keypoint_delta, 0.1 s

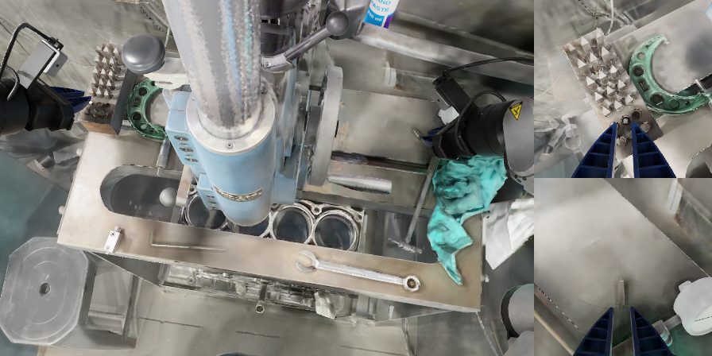R 329 846 364, -26 90 35, 80 0 59, 16. L -349 768 409, 38 78 50, 80 0 -60, 13. Camera 878, 0 95 31, 100 0 0

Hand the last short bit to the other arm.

R498504503496499497503500502 L500500500496500503503500497
